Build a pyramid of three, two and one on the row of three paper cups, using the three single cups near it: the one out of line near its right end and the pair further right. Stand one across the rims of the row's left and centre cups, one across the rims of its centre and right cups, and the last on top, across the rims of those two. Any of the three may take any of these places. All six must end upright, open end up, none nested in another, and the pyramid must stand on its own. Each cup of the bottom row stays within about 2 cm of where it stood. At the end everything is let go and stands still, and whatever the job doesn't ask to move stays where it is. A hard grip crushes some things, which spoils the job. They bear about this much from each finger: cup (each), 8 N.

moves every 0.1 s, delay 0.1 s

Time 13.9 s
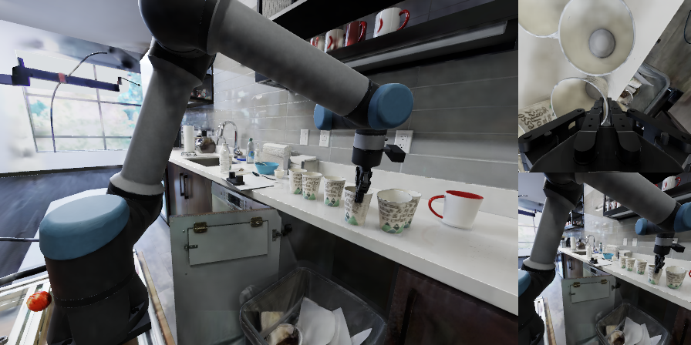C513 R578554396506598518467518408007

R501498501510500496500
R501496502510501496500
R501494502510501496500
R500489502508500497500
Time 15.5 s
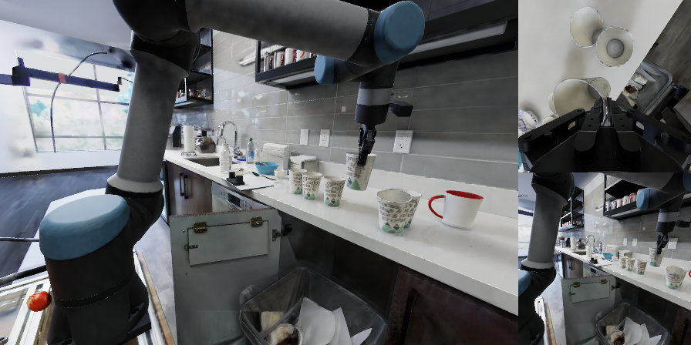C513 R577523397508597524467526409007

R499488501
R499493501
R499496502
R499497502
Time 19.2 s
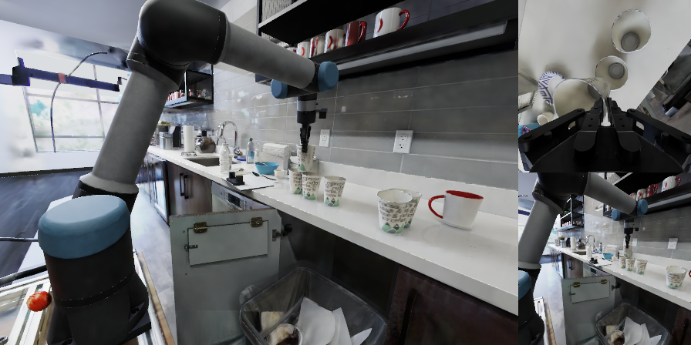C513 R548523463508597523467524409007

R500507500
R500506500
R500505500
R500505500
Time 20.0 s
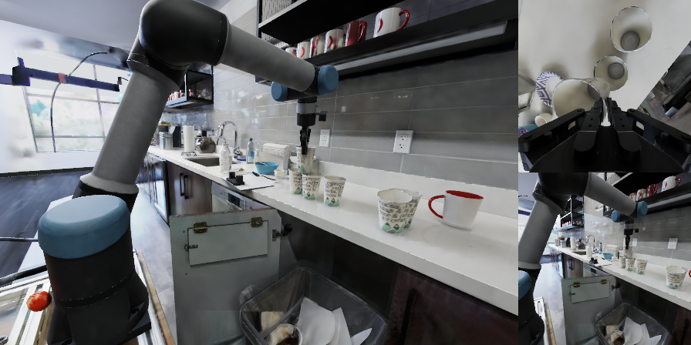C513 R548525463508597522467523409007

hold
hold
R500499500500500500521
R500499500500500500521
R500497500500500500521
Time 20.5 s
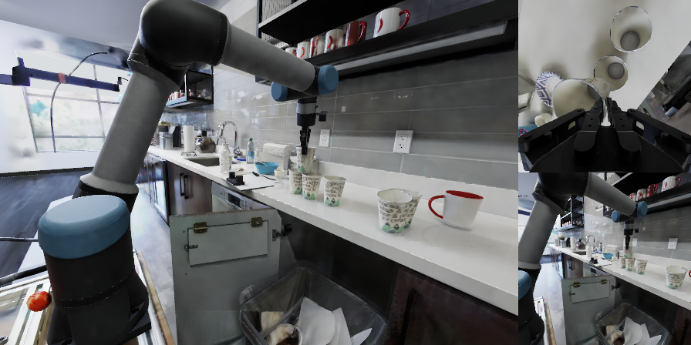C513 R548525463508597522467523409007

R500494499500500500521
R499486497500500500508
R498477495
R498470492
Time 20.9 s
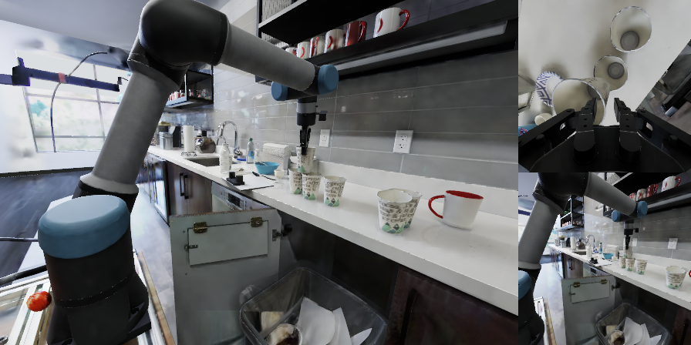C513 R548524463507597522467523409028

R499465490
R503470485501502499500
R506477481501503499500
R513489471502506499500
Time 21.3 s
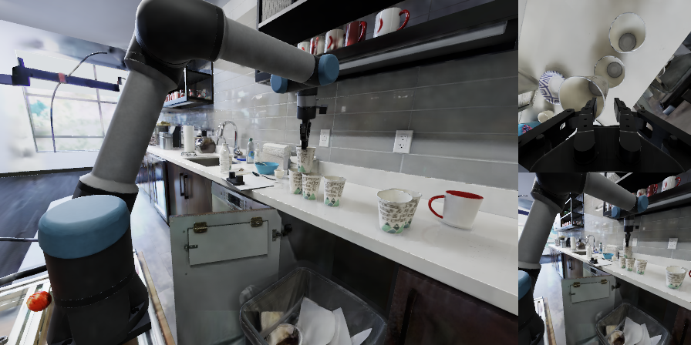C513 R548518460508597522466523409028

R519499462502509499500
R526509448503512499500
R533516437503515498500
R540523423504519498500
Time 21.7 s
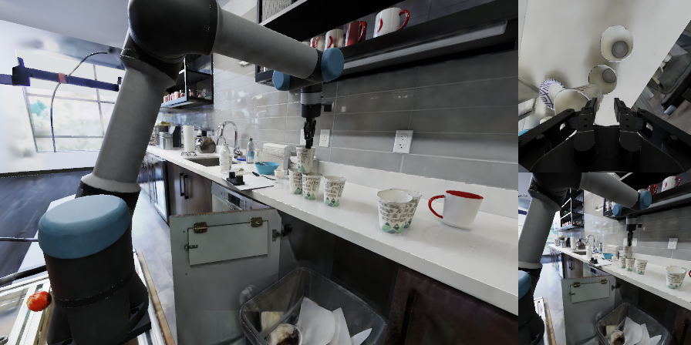C513 R553519451510597522459524412028

R545527413504521497500
R550531404504523497500
R553533398504525497500
R554534395504525496500
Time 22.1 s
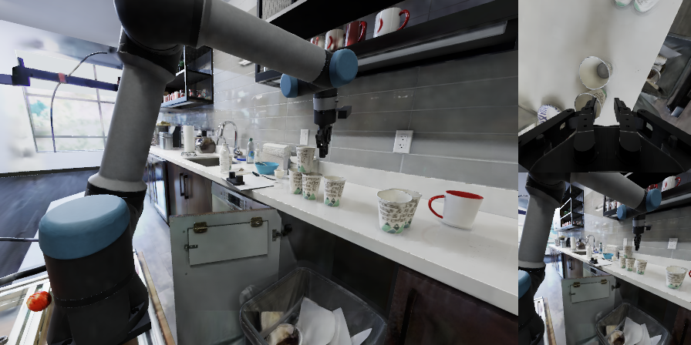C513 R564526430516596523445528421028

R554534394504526496500
R551533399504525496500
R548531403504524496500
R543527414503521496500
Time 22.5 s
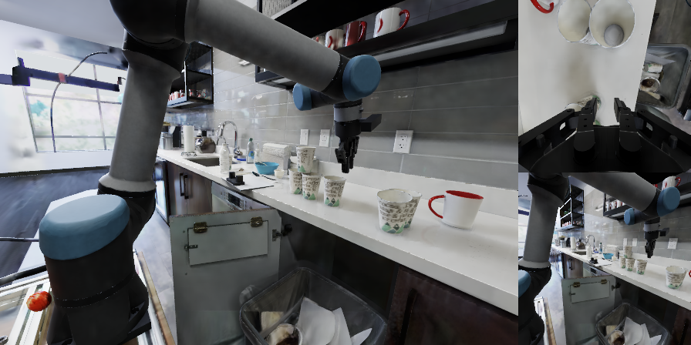C513 R575534409522595522432531433028

R538524423503518496500
R531520438502515497500
R525517450502512498500
R518512464501509499500
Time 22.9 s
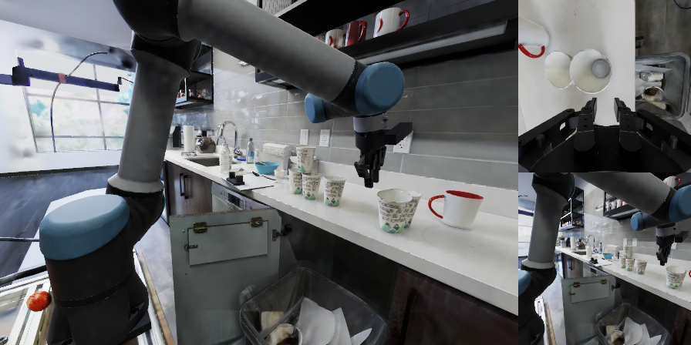C513 R586540389529594520423535446028

R513509475501506499500
R508506484501504499500
R505503490
R503502494
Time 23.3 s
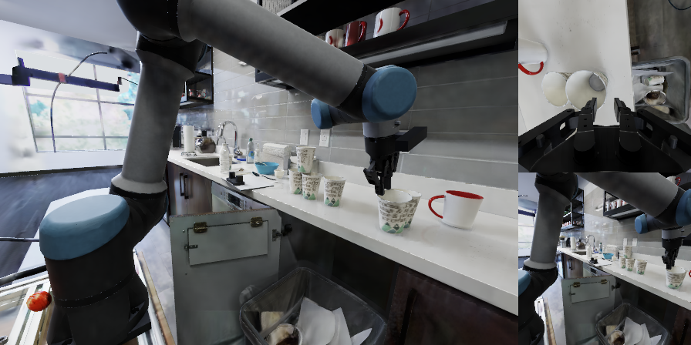C513 R588542384530593519421536450028

R502501496
R501501497
R501501498
hold
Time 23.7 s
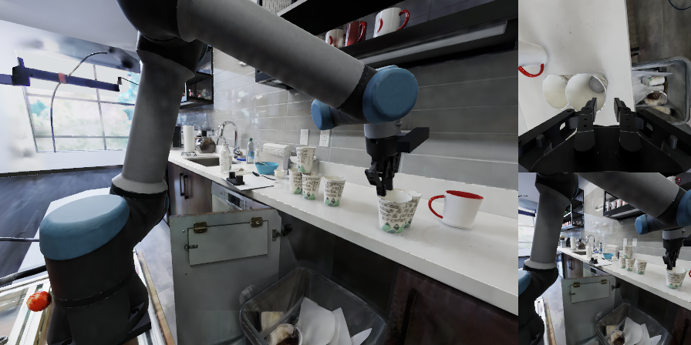C513 R589542383531593519421536451028

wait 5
R500501501
R500503501
R503509503500499500500
R505515504500498499500
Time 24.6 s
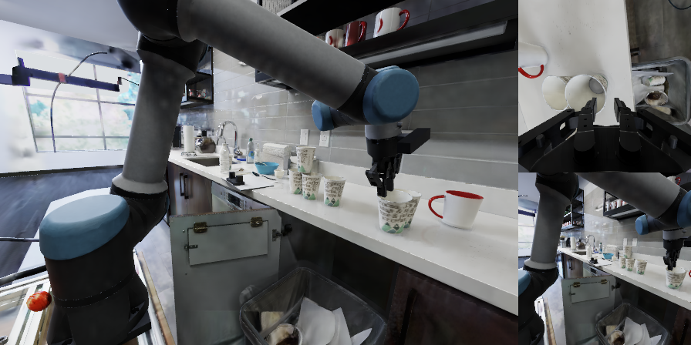C513 R589543383531593519421537451028

R507523506
R509529508
R510530508
R510530508
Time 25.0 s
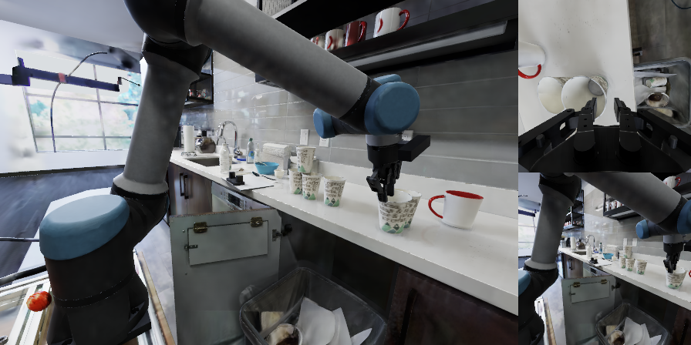C513 R591548383531593520422537450028

R507524507
R505518506
R503511505
R501506504
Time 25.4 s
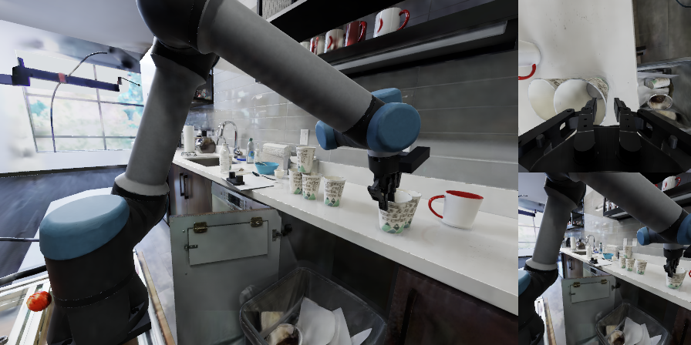C513 R593554385531593520422537450028

R500503503
R500502502
R500501502
hold
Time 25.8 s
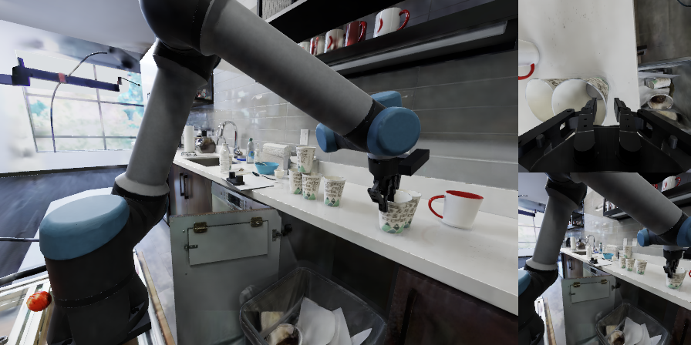C513 R593555385531593520422537450028

hold
hold
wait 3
R500499499501500500479
R500499499501500500479
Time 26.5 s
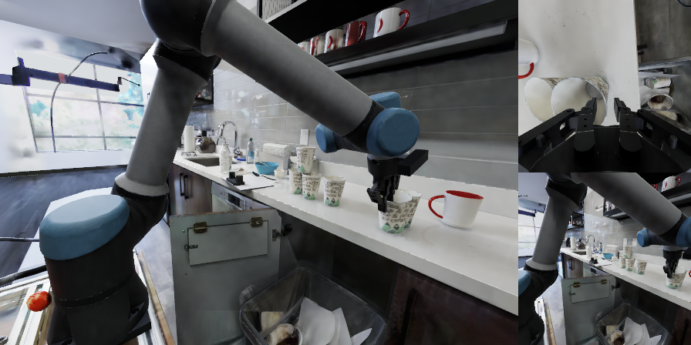C513 R593555386531593520422537450028

R500499500501500500479
hold
R500499499502500497492
R500499499503500495500
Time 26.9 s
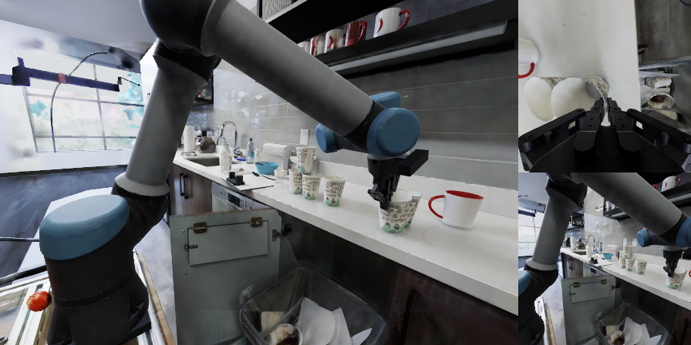C513 R593555386531593521422538450007

R501498499504501492500
R501498500506500491500
R500495500506500490500
R500494499506500490500
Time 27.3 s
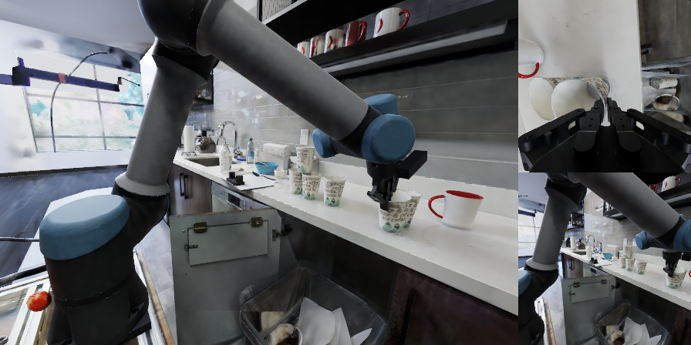C513 R593555386536590524424543451007

R497488498505500492500
R495483496503500494500
R492471493501500498500
R489460491499500501500
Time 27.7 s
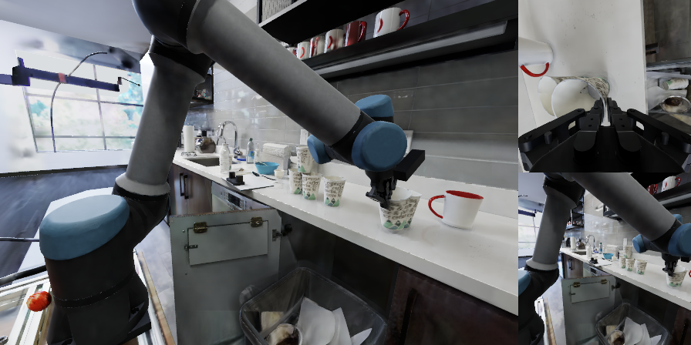C513 R593553385542587527427550453007

R488446490496500506500
R488435491494500509500
R490428492491500513500
R492425494489500516500
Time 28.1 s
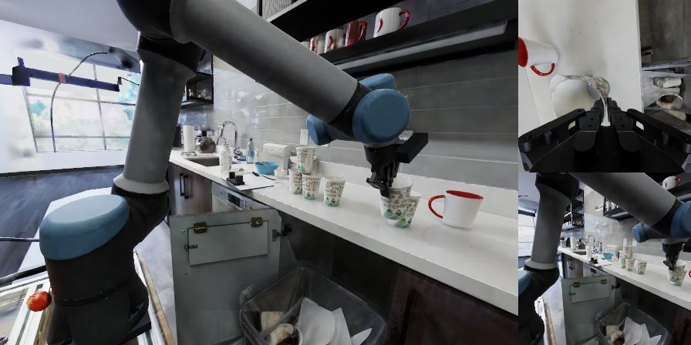C513 R590540383537589525425545452007

R494432496489500517500
R495439498489500517500
R495454499491500513500
R496468500493500510500
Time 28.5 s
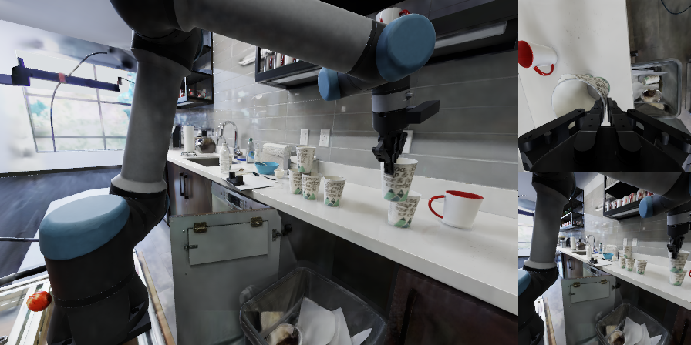C513 R589524382525595517419530449007

R497481501496500506500
R498489501497500503500
R499495501
R500498501
